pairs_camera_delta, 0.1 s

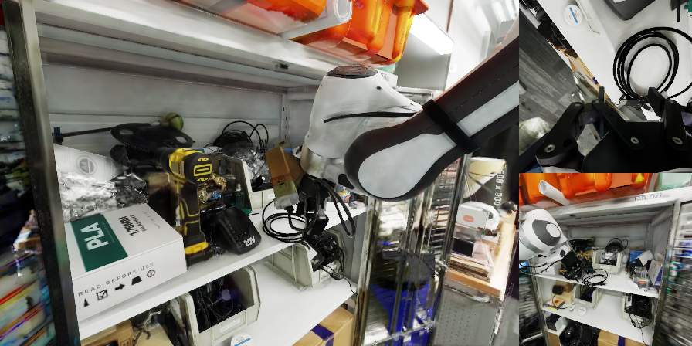R 101 115 580, -10 77 63, -11 -64 76, 62. Camera 286, 3 -98 -21

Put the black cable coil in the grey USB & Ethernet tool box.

position x=-1 y=-2 z=+3 rotation rx=+0.1 ry=+0.7 rz=+0.0 grip=-1
